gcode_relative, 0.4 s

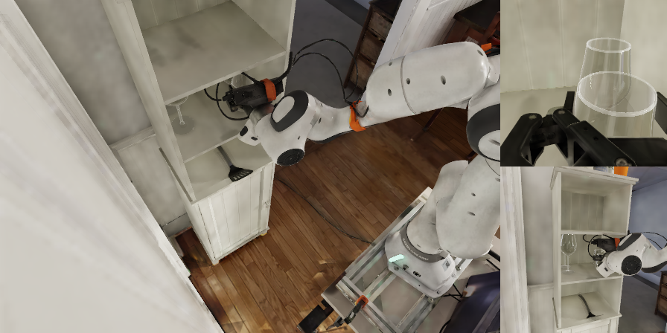R 661 158 712, 94 -30 -18, -30 -95 0, 75. Camera 79 605 1396, 41 -34 -85, -63 -77 0

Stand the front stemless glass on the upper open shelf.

G91 G1 X-2.0 Y0.8 Z10.7 A0.0 B0.0 C0.0 S34.8
